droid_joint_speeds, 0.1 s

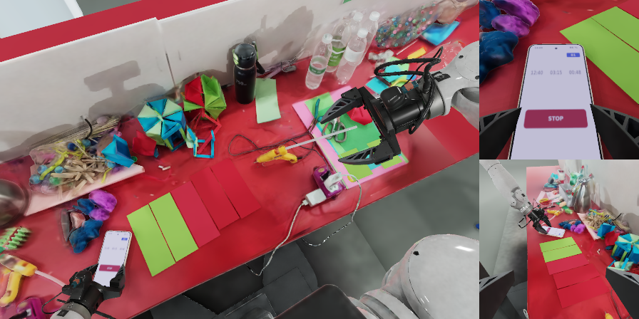R joints -14 24 10 -110 66 1 78, 272 -299 401, 22 86 -46, 97 -25 0, 89. L joints 30 -14 29 -98 -69 -10 3, 364 298 24, 59 -37 -72, -52 -85 0, 79. Camera 114 7 892, 39 -21 -90, -48 -88 0

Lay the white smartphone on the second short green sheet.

[0.00, 0.00, 0.00, 0.00, 0.00, 0.00, 0.00, 0.00, -0.37, 0.33, -0.13, -0.61, 0.34, 0.62, -0.29, 0.57]
